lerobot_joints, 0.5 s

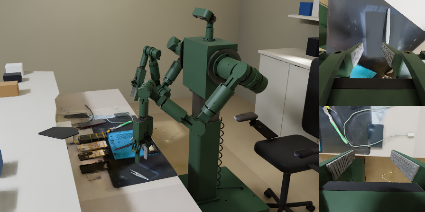R joints 123 -85 74 133 16 -146 -151, 315 -440 113, 29 0 -96, -1 -100 -1, 85. L joints -124 -100 115 -92 -11 123 -150, 484 284 60, 3 -8 -100, 89 46 -1, 48. Camera 901 1677 860, -32 -88 -34, -94 34 0
{"right_j1.pos": 122.6, "right_j2.pos": -85.4, "right_j3.pos": 73.5, "right_j4.pos": 133.2, "right_j5.pos": 15.8, "right_j6.pos": -146.2, "right_j7.pos": -151.1, "right_grip.pos": 100, "left_j1.pos": -124.3, "left_j2.pos": -99.9, "left_j3.pos": 114.9, "left_j4.pos": -91.6, "left_j5.pos": -11.4, "left_j6.pos": 122.6, "left_j7.pos": -150.2, "left_grip.pos": 57}

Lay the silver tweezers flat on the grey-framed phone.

{"right_j1.pos": 122.6, "right_j2.pos": -85.4, "right_j3.pos": 73.5, "right_j4.pos": 133.2, "right_j5.pos": 15.8, "right_j6.pos": -146.2, "right_j7.pos": -151.1, "right_grip.pos": 100, "left_j1.pos": -126.4, "left_j2.pos": -94.7, "left_j3.pos": 108.1, "left_j4.pos": -92.6, "left_j5.pos": -13.1, "left_j6.pos": 122.1, "left_j7.pos": -150.9, "left_grip.pos": 59}
